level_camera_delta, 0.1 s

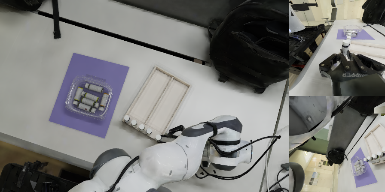R 59 1248 62, -90 41 15, 20 8 98, 22. Camera 1334, -1 98 19, 100 1 0

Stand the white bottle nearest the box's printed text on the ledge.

R491511513511498512479
